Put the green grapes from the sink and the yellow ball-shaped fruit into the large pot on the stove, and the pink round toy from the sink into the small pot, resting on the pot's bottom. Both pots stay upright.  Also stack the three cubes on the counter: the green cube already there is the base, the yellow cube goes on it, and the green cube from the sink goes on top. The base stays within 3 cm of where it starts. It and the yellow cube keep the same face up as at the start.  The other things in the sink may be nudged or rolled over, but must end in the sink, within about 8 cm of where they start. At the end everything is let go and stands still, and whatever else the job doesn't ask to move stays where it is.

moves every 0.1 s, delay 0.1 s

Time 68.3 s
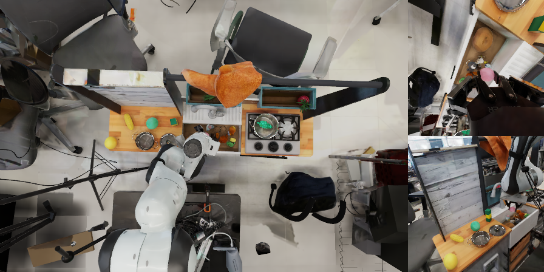C587 R500772260514597518456489589042e468623183

R452481493501477499490
R452482494501477499490
R452481494501477499490
R452481494501477499490
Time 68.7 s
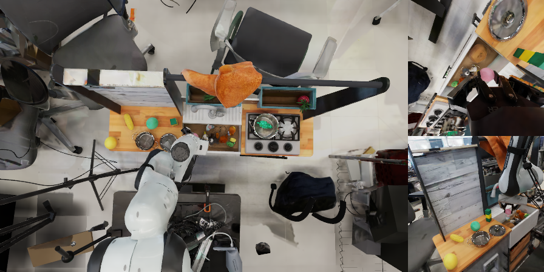C587 R486770259510597520440489579042e464619181

R452481494501477499490
R452482495501477499490
R452482495501477499490
R452483495502477499490
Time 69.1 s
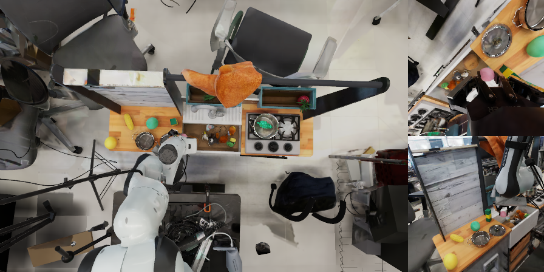C587 R472767259506598521426490567042e461615179

R452483495502477499490
R452484495502477500490
R453484495502477500490
R453485496502477499490
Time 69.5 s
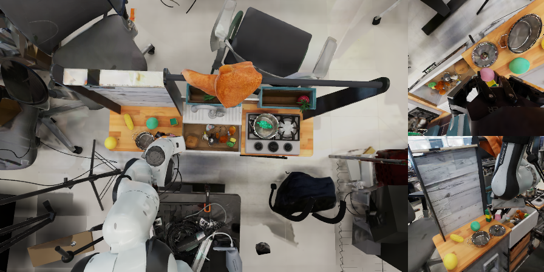C587 R457765258501598522415489552042e458613178

R453485496502476499490
R452486496502476499490
R451487496502477499490
R452488496501477499490
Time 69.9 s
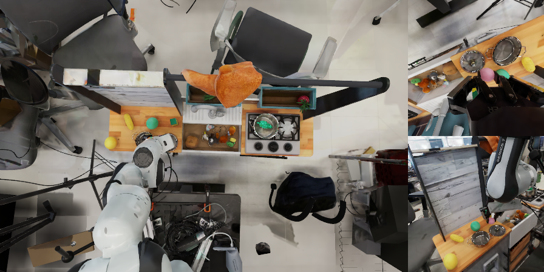C587 R443763257496597522407489534042e455612177

R456488497501478499490
R466489498501482499490
R472492500501484499490
R476495500500486499490
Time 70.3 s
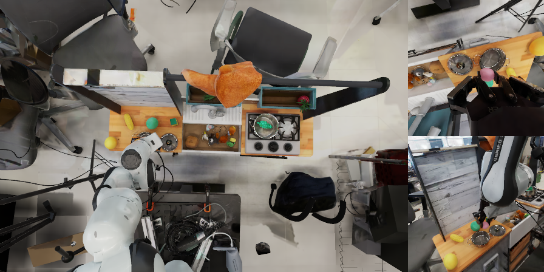C587 R432762255493597523403489519042e452612176

R478497501500487499490
R479498502500488500490
R482499502501489500490
R487502503501491500490
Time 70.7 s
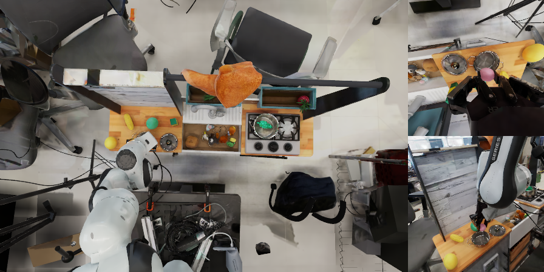C587 R427762255491597522401489512042e452612176

R491505503501493499490
R493508504501494499490
R493510505501494499490
R492510506501494499490
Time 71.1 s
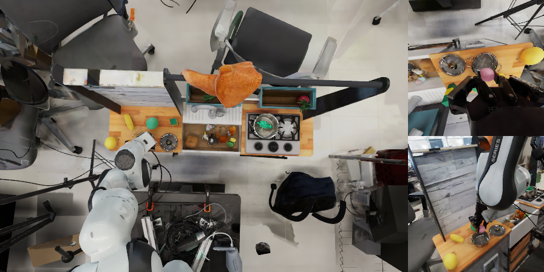C587 R426763254491597521401489510042e451612176

R493507506501494500490
R493504506502494500490
R494501506502495500490
R494500506502495500490
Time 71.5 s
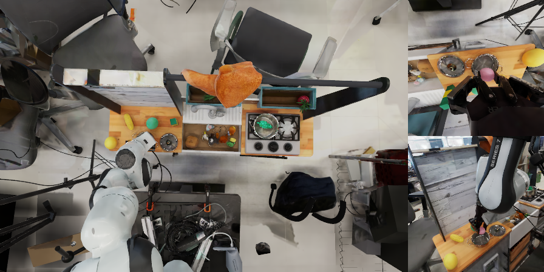C587 R426765254491597520401489509042e451614177

R494499506502495500490
R494499506502495500490
R495499505501496500490
R497500504
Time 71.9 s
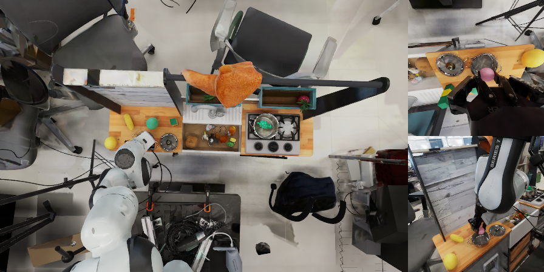C587 R424765255491597521401489506042e451615177

R499501502
hold
hold
hold
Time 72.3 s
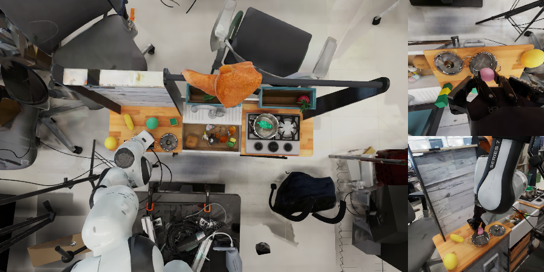C587 R424765256490597521401489505042e451615177

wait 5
R499506499
R497512499
R497513499
R497515500
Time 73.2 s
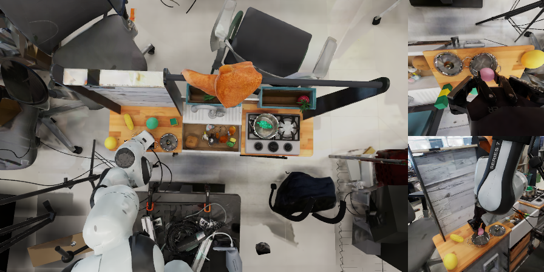C587 R424767255490597520401489505042e451616178

R497515502
R497514503
R498510503
R498510503
